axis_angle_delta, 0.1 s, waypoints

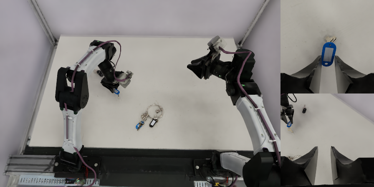R 343 -171 305, 62 76 -19, 77 -63 -1, 20. L 356 162 76, -31 -39 -87, -86 50 8, 23. Camera -171 21 956, 50 1 -87, 2 -100 0

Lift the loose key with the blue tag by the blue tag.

right position: 0.1 -0.1 0.0; rotation: 0.56 -0.20 -0.81 0.4; gripper: 1.9
left position: -0.6 -2.5 5.3; rotation: -0.64 -0.09 0.76 11.8; gripper: 1.7
